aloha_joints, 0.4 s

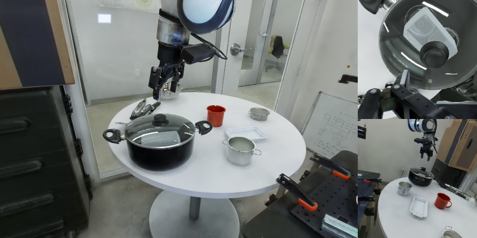R joints 1 13 25 -125 -12 146 12, 542 264 237, 16 6 -99, -40 92 -1, 82. Camera 39 552 446, 74 -50 -45, -56 -83 2
[0.022, 0.220, 0.437, -2.179, -0.211, 2.557, 0.204, 0.99]

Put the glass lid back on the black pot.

[-0.005, 0.107, 0.461, -2.241, -0.106, 2.513, 0.102, 0.99]
